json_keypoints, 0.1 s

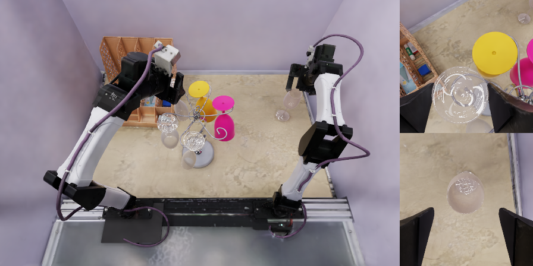R 456 -413 219, 56 -13 -82, -23 -97 -1, 88. L 336 99 384, 72 -53 -45, -60 -80 -1, 69. Camera -161 11 951, 49 0 -87, 0 -100 0
{"right": {"points": [388.2, -398.0, 316.8, 468.3, -360.8, 219.3, 443.6, -465.9, 218.7]}, "left": {"points": [249.7, 162.5, 437.5, 309.1, 63.0, 383.1, 362.7, 134.7, 384.1]}}

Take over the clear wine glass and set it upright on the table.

{"right": {"points": [388.2, -398.0, 316.8, 468.3, -360.5, 219.3, 443.6, -466.2, 218.7]}, "left": {"points": [251.6, 164.1, 444.2, 325.5, 81.1, 392.8, 354.2, 120.3, 393.8]}}
